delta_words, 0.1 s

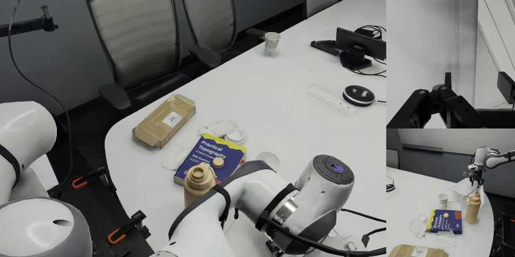R 231 738 307, -1 100 0, -92 -1 -39, 60. Camera 888, 0 70 71, 100 0 0

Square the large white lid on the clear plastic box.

R right 3 down 19 away 2 tipaway 0
